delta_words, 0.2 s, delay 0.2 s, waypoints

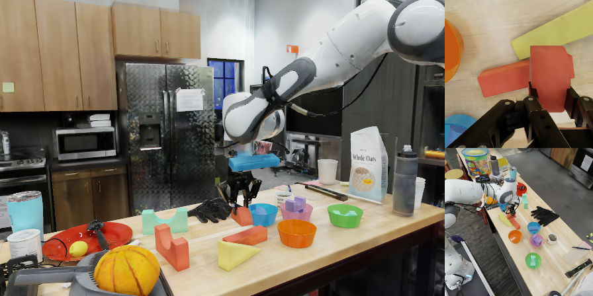R 47 321 853, 3 100 -2, -93 2 -36, 31. Camera 440, 0 15 99, 100 2 0

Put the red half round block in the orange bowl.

R right 46 away 3 tipaway 1 tipleft 1 close 31
